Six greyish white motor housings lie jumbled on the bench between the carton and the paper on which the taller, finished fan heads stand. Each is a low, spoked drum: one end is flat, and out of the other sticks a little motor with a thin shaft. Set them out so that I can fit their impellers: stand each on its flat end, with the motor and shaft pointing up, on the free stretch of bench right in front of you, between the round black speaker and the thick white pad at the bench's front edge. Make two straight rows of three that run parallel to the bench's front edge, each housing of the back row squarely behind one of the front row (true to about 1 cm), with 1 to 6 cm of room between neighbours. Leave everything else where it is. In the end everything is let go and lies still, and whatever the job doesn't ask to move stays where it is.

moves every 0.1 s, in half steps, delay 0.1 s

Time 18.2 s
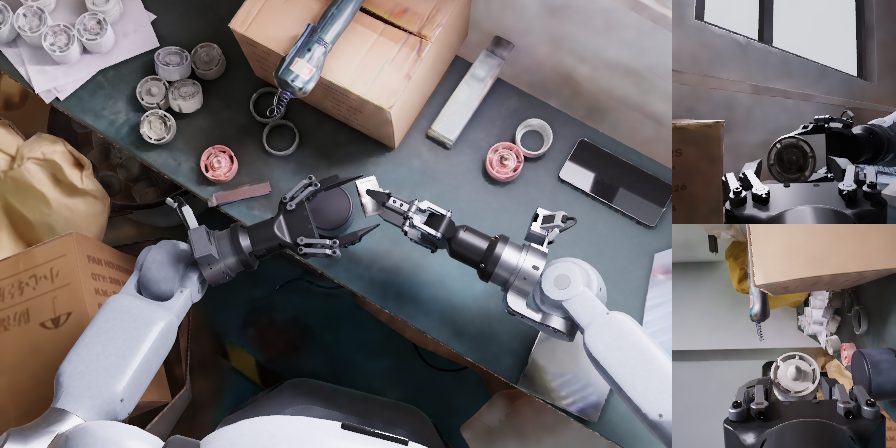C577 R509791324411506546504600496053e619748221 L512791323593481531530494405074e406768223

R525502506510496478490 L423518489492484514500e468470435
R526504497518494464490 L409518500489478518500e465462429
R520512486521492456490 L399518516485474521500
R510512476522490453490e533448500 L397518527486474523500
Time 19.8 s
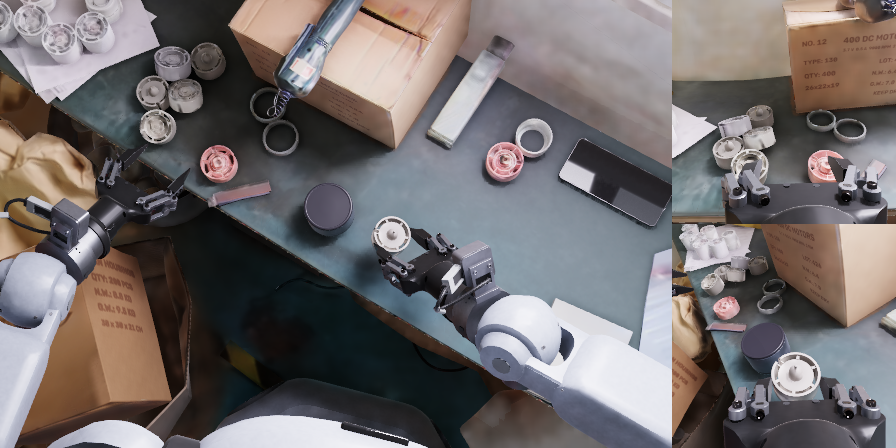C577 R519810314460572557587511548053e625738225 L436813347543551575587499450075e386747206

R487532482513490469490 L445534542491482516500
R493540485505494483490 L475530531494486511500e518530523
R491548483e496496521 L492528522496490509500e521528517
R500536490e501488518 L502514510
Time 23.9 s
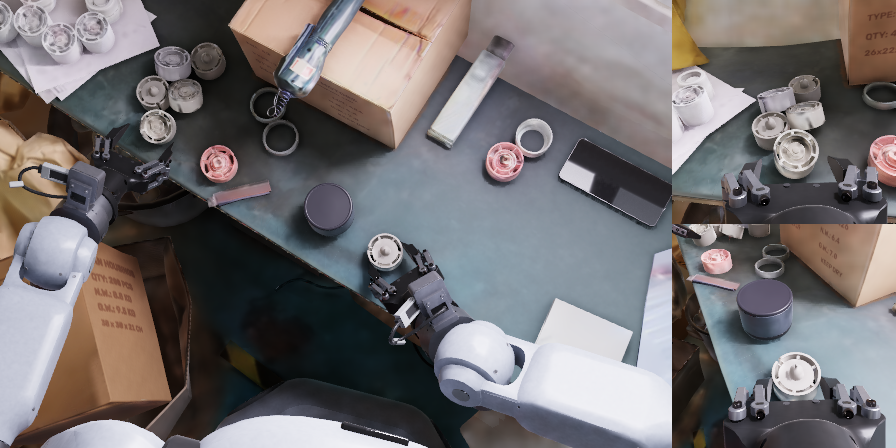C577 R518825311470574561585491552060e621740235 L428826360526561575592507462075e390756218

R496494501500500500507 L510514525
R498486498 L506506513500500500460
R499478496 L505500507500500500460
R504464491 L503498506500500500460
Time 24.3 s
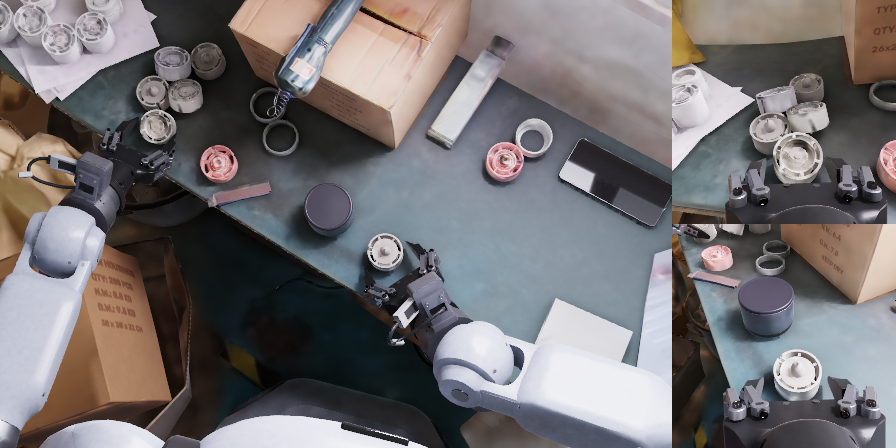C577 R518824310471574560585491552073e621739235 L429829364526561575592507462058e392758222

R506456489 L503498504502500500460
R503458491507492507506e524466488 L501480496502500500460
R499468496511486514506e531460478 L502464489500500500460
R505474495513482516505 L505442481496502491490
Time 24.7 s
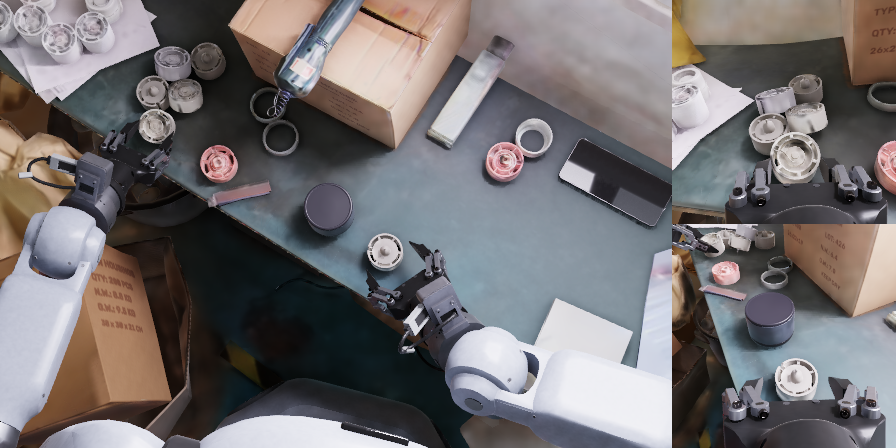C577 R518817308466571561583493555076e625734232 L430828363526561575592507462052e391757221

R506470499515480518500 L508426474495502483490e466462478
R511472502513480516500 L530422464490504469490e469462477
R511472506515480516500 L559424455484506458490
R510470510515478518500 L577438456482506456490
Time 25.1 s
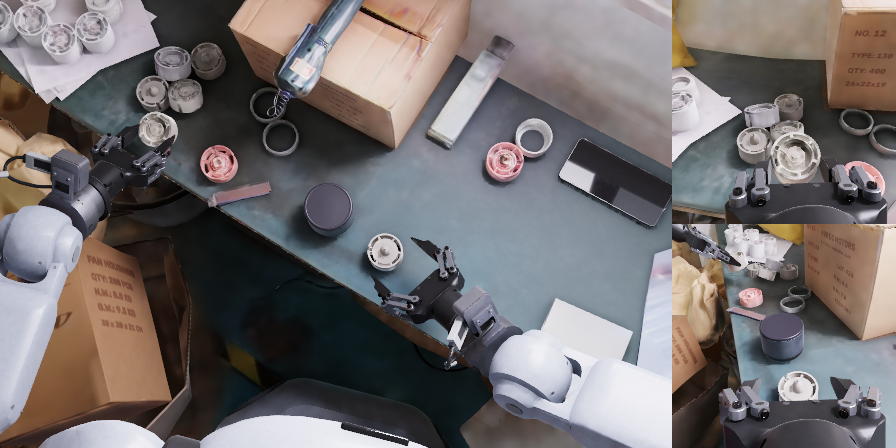C577 R519810308447559561574497567079e631726225 L435815356539561569591486461052e387752217

R512474512515478518500 L590448459484504454490
R513474518517480517500 L600460460481506453490e492492501
R511478518515480518500 L601466462481506453490e486488511
R512478520515480518500 L601476462482506456490
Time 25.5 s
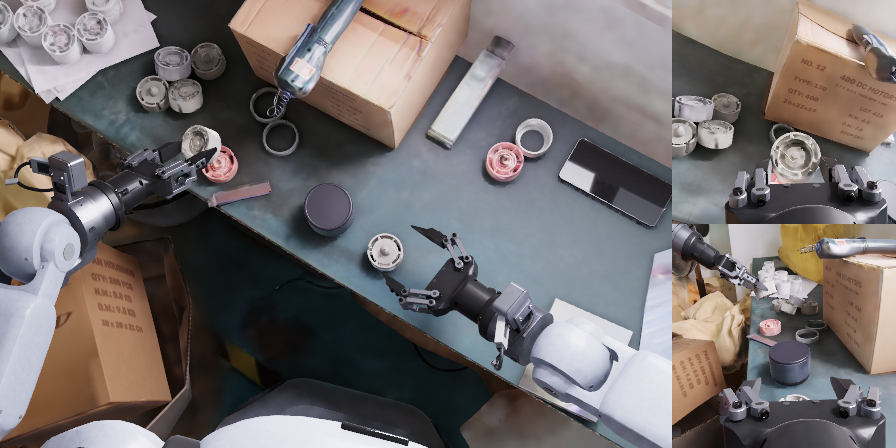C577 R519804310430544556563499578079e633723222 L454804347561552560578450463052e387752215

R512476524515480518500e496512501 L606480459482506455490
R510476525517478517500e492520510 L607474465481506453490e510512512
R511476527517478517500 L604476465481506453490e503508518
R511480527515480518500 L603482461482506455490
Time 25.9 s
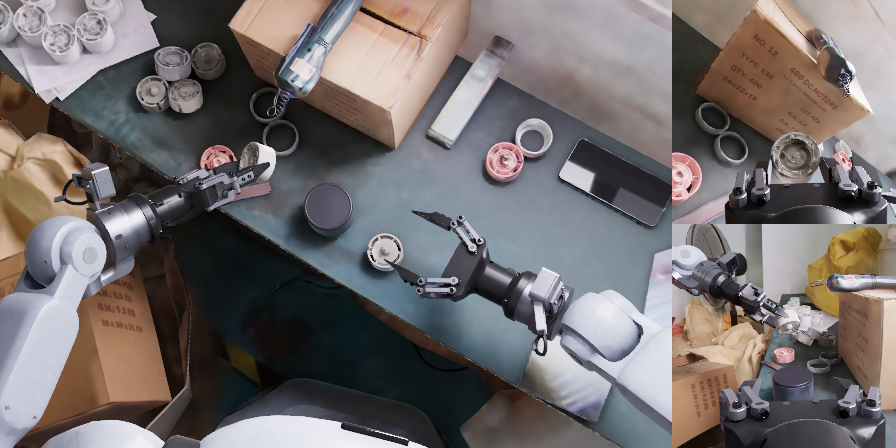C577 R520798313416527547549498587079e632725224 L475799339579535550554422469052e390755216

R509478529515480518500 L605480461479506453490
R509480527515480518500 L605478463479506453490e523526516
R509480529517480517500e472544525 L604476467481506453490e520522523
R510486525515484514500e471546517 L595484465482506458490
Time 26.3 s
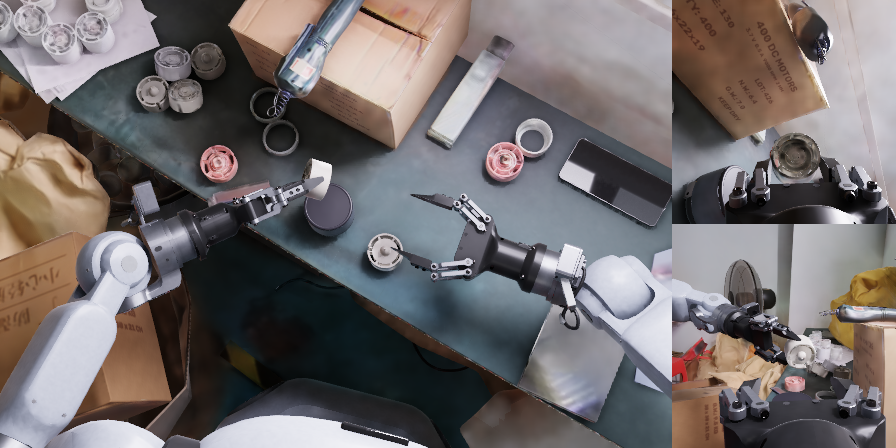C577 R521793317407509535534494594079e628730231 L497794331589512544522405480052e395760217

R510488523510488512500 L588484468483504462490
R506494513505494505500 L563488479487504472490e512512520
R503498508e492520489 L542492486493502481490e491498532
Re495518485 L519498495499502494490
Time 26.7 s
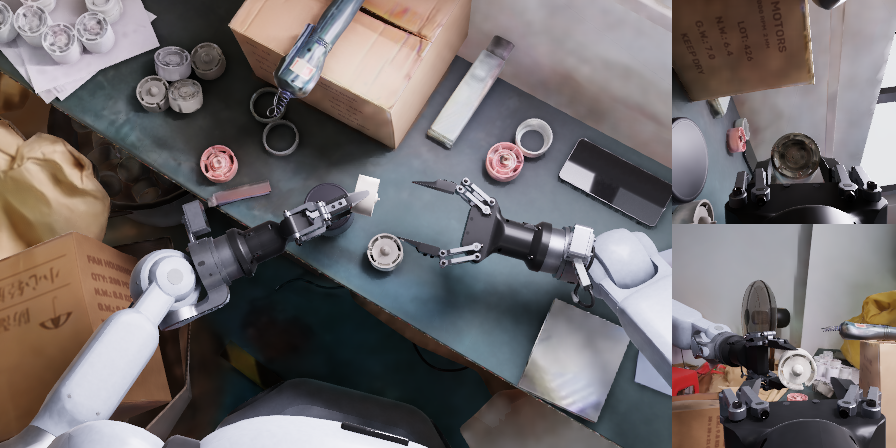C577 R522791320404502528528491596079e624736234 L512791325591494541498400490052e401765220

L509500496
L499498504
hold
hold
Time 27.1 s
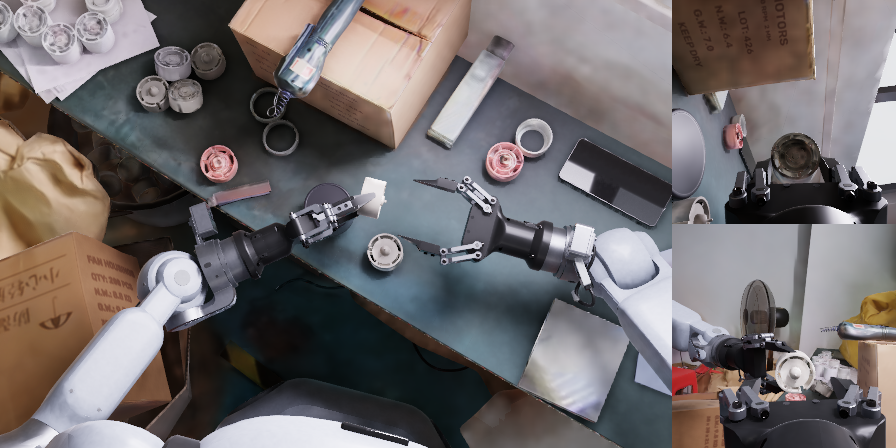C577 R522791320404501528528491596079e623738233 L514791324591493540496400491052e400764222

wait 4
R479504510
R460506517
R449504519 Le476484523
R452506517e472540503 Le468480528
R462504513e475540494 L503502495
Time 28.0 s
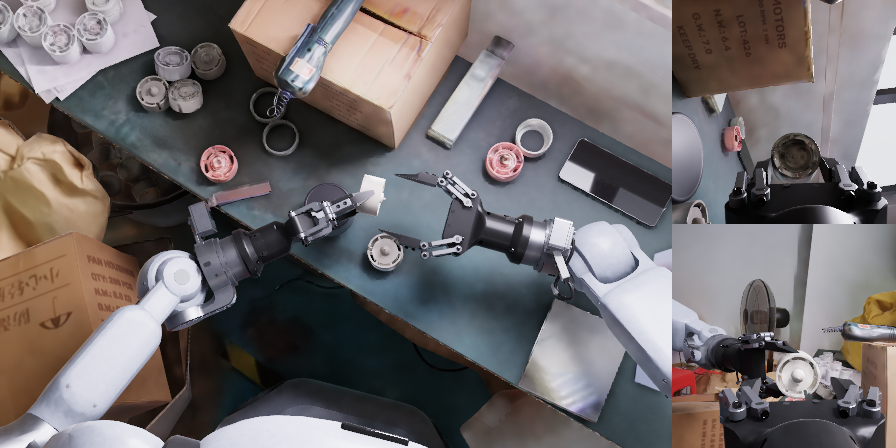C577 R514792323404502528527490596079e620741235 L513791325591493540496401491052e398763224

R474498513
R487498508502502502460
R495500505502502500460 Le472480527
R498502502500500500460 Le471478530
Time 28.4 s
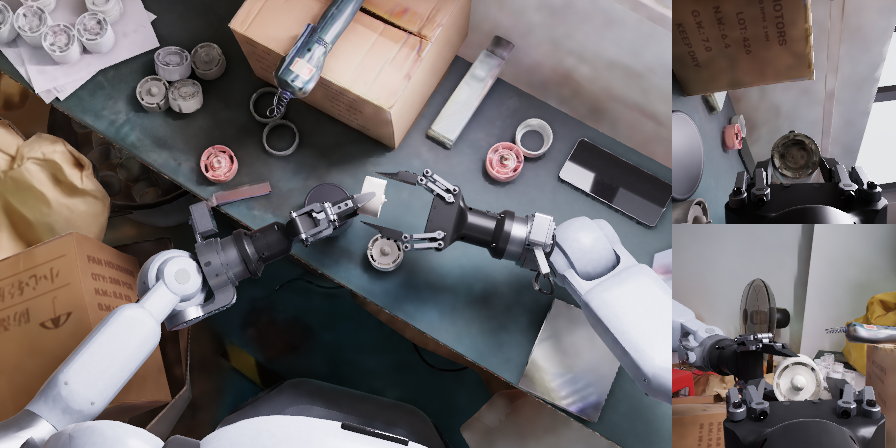C577 R510792324404501528528490595061e617746234 L514791325591493540496400491052e396762225

R498500500500498500460e490518490
R498500500500500500460e489520486
R496500503500502502460
L500498500500500498525e483486519
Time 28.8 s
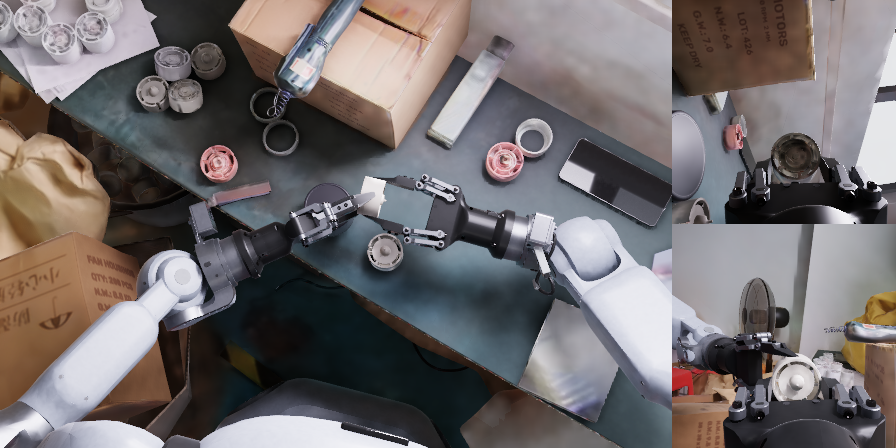C577 R510792324404501528528489595053e616747233 L514791325591493540497400491052e394760228

R498500500 L500498498500500498525e483486519
L482502489500500500521
L459506485498498502507
R514502500500496488490e504500487 L430512484504500511500
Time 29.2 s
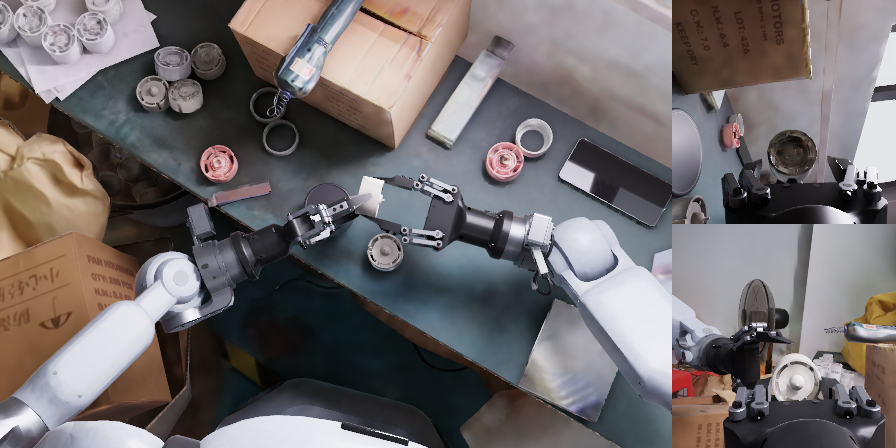C577 R509792325404500528528490595053e616747233 L512791323591492540496401491074e390757230

R525502502498494478490e514486489 L415514489510502521500
R532498509500492467490 L402520518515502530500
R529506505502488457490 L401520538518504531500
R525508506504486453490 L401520560518504533500
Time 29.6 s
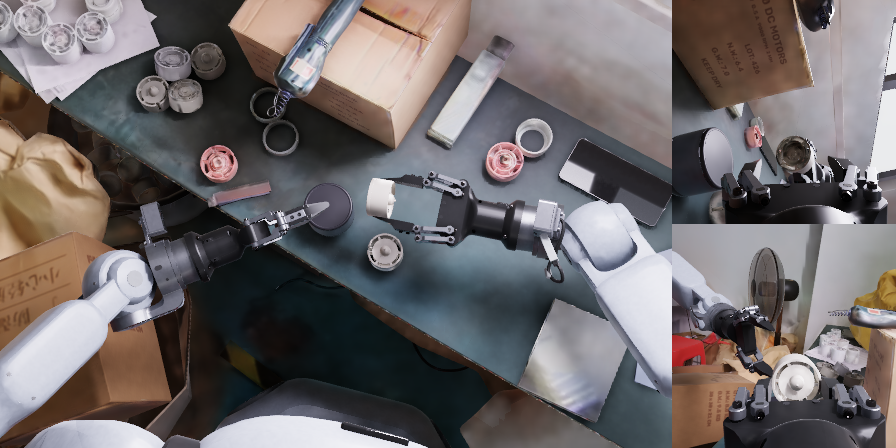C577 R514795325405520523520486597053e619743233 L495794323593504537511402482075e380746231

R523516504501484451490 L404526568516504534500
R521516504501484451490 L408522575518502533500
R521516506501486451490 L409522579518502533500
R517518503500486453490 L410520579518502533500
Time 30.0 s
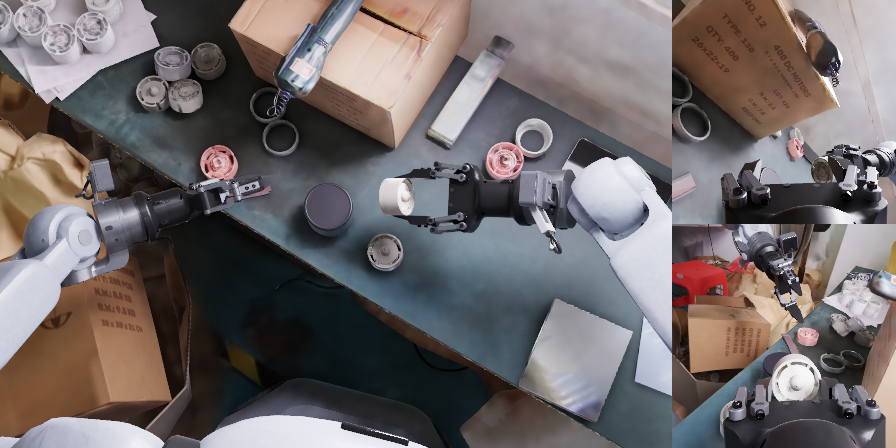C577 R520799326417554514504481598053e622734240 L477799336591522536533411470075e375737238

R515520503500484453490e486476549 L411518581518502531500
R515524503501484451490e479478554 L412518579518504531500
R511520506502486453490 L411520581518504533500
R511522502499484451490 L409518581518502533500
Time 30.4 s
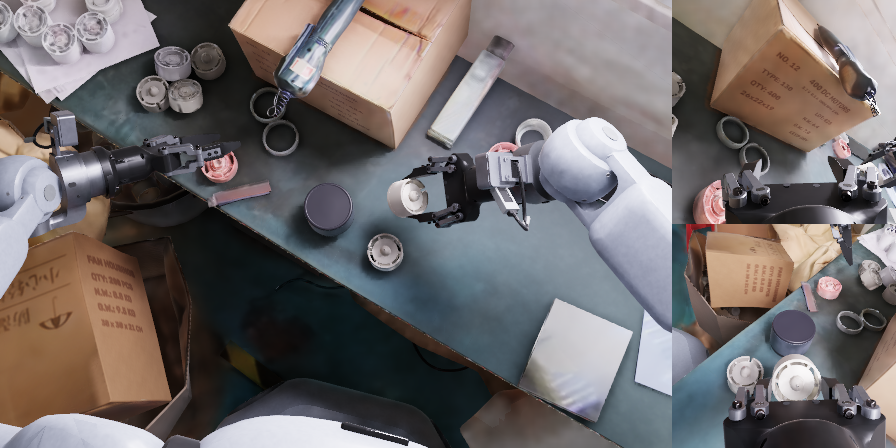C577 R524805327441580506487483598053e619727251 L460803351585538536552426457075e373732246

R511528502499484451490 L409516581518502531500
R509528503501486451490 L410518579518502531500
R513532502501486451490 L411518581518502531500
R508530501499484451490 L415522580518504531500
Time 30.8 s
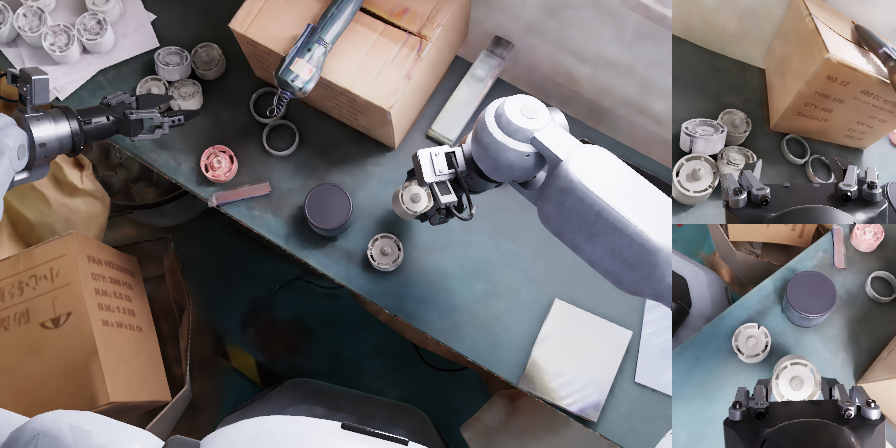C577 R527811327473596502472491596053e610721266 L443808366575553540566446447075e375732254

R509532503499486449490 L417526584518504531500
R507530503501488459490 L434532573517502525500
R506530501500492467490e432468551 L452534559514500522500
R509534503499498482490e457480530 L476536535509500517500
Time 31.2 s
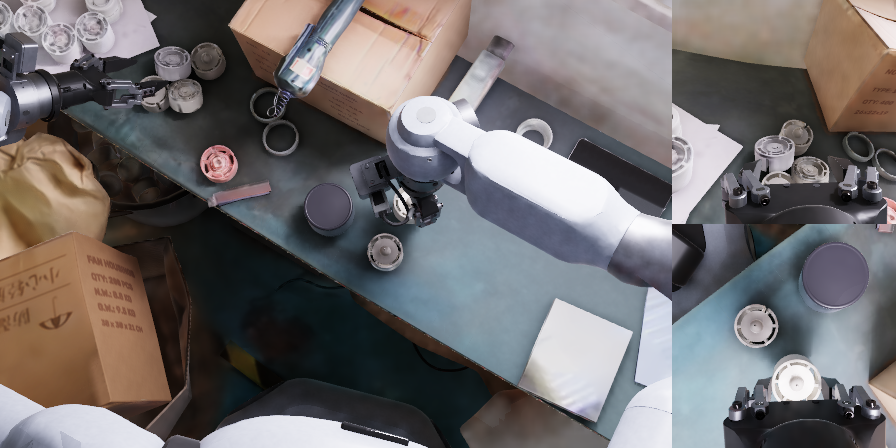C577 R528817327504600500462501592053e596716279 L429815381564563544573468440075e379734263

R505536505 L494526521508502511500
R509524503 L495514507503502506500
R502510498 L492502503
L489496504
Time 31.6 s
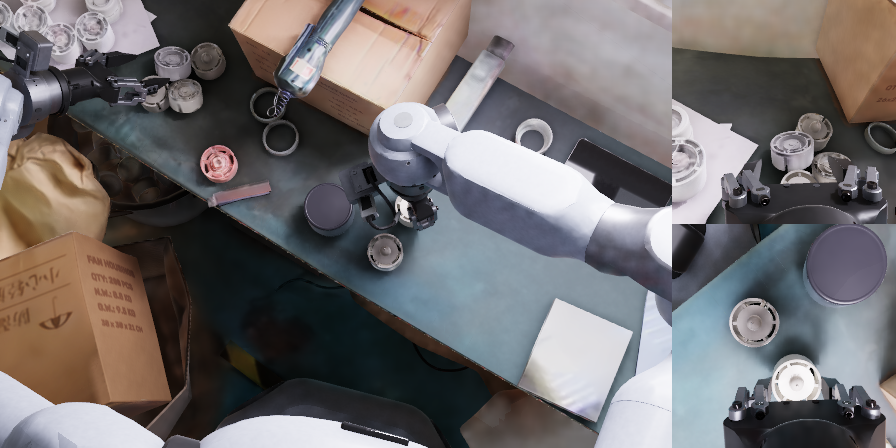C577 R529822327510600500462504592053e591714282 L429821384560566546575475438075e382737266

L490496502
L492498499
L492498499
L494496501
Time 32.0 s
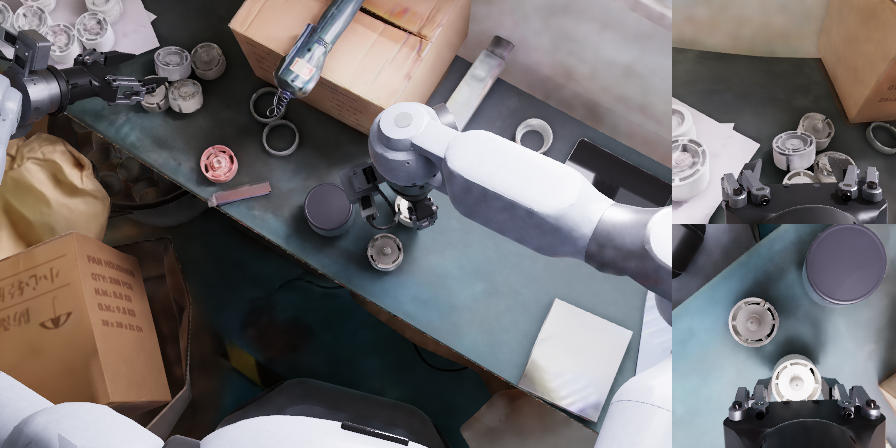C577 R529822327510600500461504592053e591714282 L428821384559566546575475438075e382736266

L496498503
hold
hold
hold
